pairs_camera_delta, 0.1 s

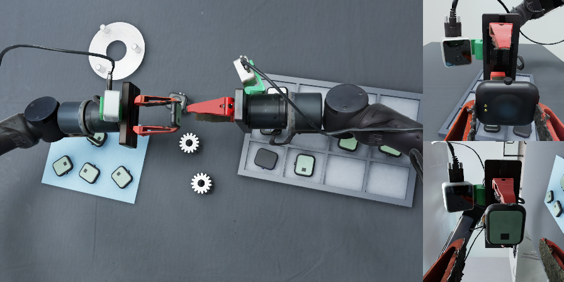R -18 -43 693, -98 -1 22, 21 15 97, 53. L -68 -43 713, 98 -1 -20, -3 99 -15, 43. Camera 852, -21 -15 -97

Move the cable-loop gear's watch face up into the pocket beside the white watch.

R: position x=-21 y=+1 z=+9 rotation rx=-0.2 ry=-0.2 rz=-0.2 grip=+1 | L: grip=-13
